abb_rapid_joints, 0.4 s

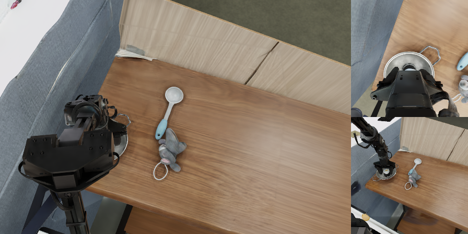R joints 25 27 22 0 39 0, 296 138 29, 1 1 -100, 42 -91 -1, 45. Camera 4 -121 894, 41 14 -90, 33 -94 0
MoveAbsJ [25.1,26.7,21.6,-0.3,38.8,0.1], vmax, fine, tool0;
g_MoveTo 44.5;

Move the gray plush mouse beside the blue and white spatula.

MoveAbsJ [18.2,17.3,23.0,-0.5,47.3,-0.6], vmax, fine, tool0;
g_MoveTo 56.0;
